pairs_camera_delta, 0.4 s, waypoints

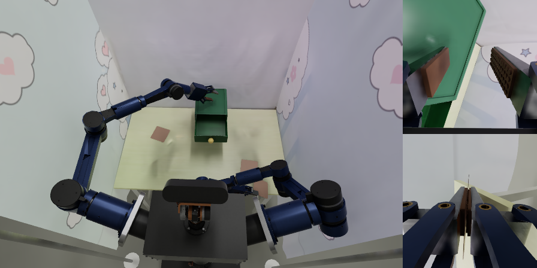R 287 315 1231, 87 27 41, -49 45 75, 1. L 68 -214 1300, 69 3 72, 56 -66 -50, 45. Camera 1282, -1 -52 -85

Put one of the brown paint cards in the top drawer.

R: position x=+0 y=-8 z=-12 rotation rx=+0.5 ry=+0.0 rz=+0.0 grip=-1 | L: grip=+1
